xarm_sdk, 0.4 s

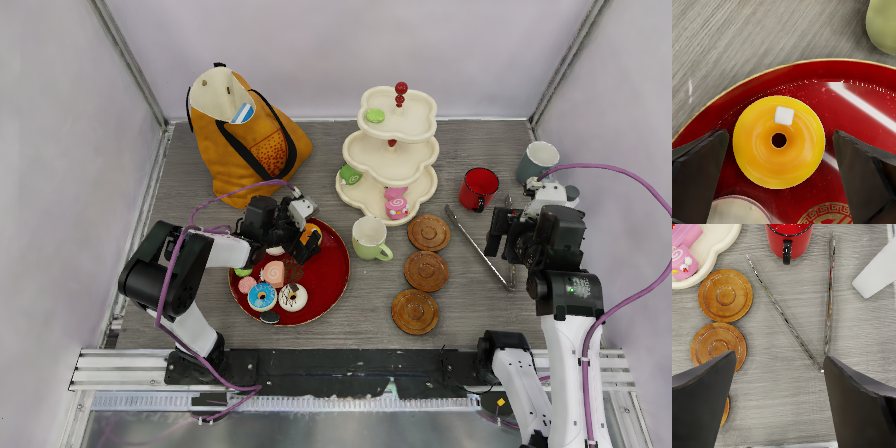R 213 -320 233, 82 -7 -57, -8 -100 0, 71. L 326 102 32, 49 -68 -54, -81 -59 1, 86. Camera -176 13 961, 50 2 -87, 1 -100 -2
right.set_servo_cartesian([212.6, -320.0, 233.3, 179.6, -55.0, -4.5])
right.set_gripper_position(702)
left.set_servo_cartesian([326.4, 102.3, 31.6, 179.4, -57.5, -53.5])
left.set_gripper_position(848)

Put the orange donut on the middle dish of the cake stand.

right.set_servo_cartesian([212.5, -320.0, 233.2, 179.6, -54.9, -4.5])
right.set_gripper_position(710)
left.set_servo_cartesian([327.2, 102.8, 32.1, 178.9, -57.8, -52.6])
left.set_gripper_position(850)
